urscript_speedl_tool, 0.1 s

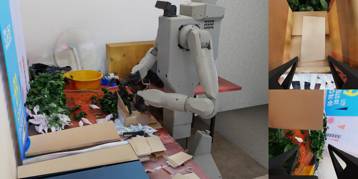R -183 739 2013, -88 38 -30, -36 -93 -12, 89. L 11 840 1821, -18 83 53, 94 -1 33, 88. Camera 949, 0 34 94, 100 0 0

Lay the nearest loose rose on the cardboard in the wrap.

speedl(in_tool([0.000, 0.000, 0.000, 0.00, 0.00, 0.00]), a=5) # right
rq_move(2) # right
speedl(in_tool([-0.074, -0.015, -0.127, 0.00, 0.00, 0.00]), a=5) # left
rq_move(4) # left
